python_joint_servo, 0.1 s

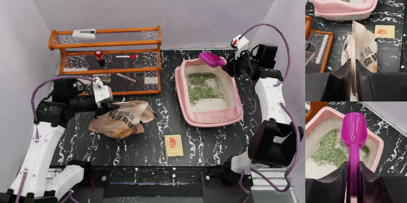R joints -13 86 74 -23 -40 -32, 426 -306 241, 75 48 -45, 59 -79 14, 20. L joints -9 56 65 -50 56 47, 207 147 281, 29 -88 -37, -95 -24 -18, 7. Camera -166 10 934, 51 1 -86, 0 -100 -1
right.servo_j([-0.223, 1.508, 1.297, -0.410, -0.698, -0.556])
right.gripper.move(0.020)
left.servo_j([-0.156, 0.977, 1.131, -0.875, 0.972, 0.816])
left.gripper.move(0.007)

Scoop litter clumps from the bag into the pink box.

right.servo_j([-0.181, 1.475, 1.333, -0.613, -0.732, -0.654])
right.gripper.move(0.000)
left.servo_j([-0.156, 0.978, 1.119, -0.903, 0.974, 0.813])
left.gripper.move(0.000)
